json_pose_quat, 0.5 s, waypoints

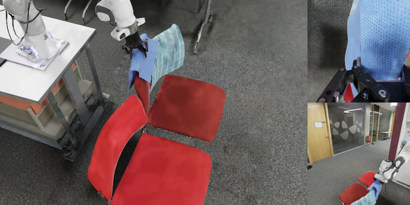R 535 93 813, 24 2 -97, 93 27 23, 61. Camera 938 -782 1705, -21 56 -80, 94 35 0
{"arm": {"position": [0.535, 0.093, 0.813], "rotation": [0.088, 0.599, 0.792, 0.082], "gripper": 0.061}}

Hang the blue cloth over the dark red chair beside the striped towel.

{"arm": {"position": [0.539, 0.090, 0.823], "rotation": [0.047, 0.589, 0.805, 0.057], "gripper": 0.024}}
